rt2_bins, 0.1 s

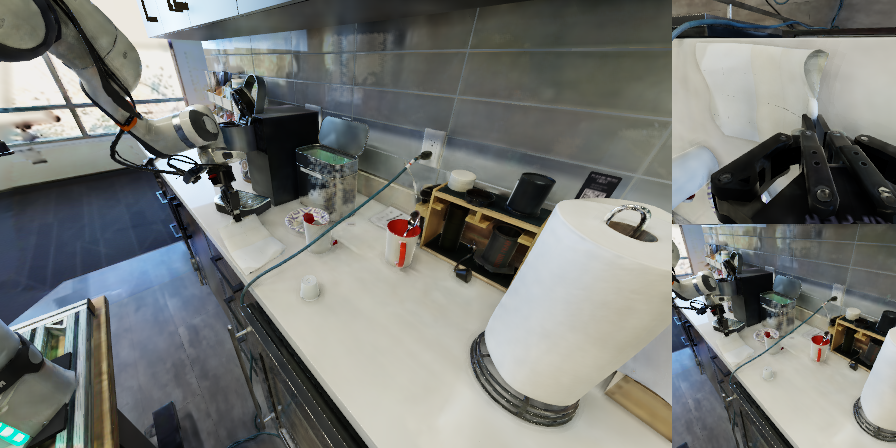R 491 236 56, 0 -48 -88, -4 88 -48, 9. Camera 303 -507 487, 53 65 -54, 78 -62 1

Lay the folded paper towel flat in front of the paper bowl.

0 128 128 128 128 128 128 254
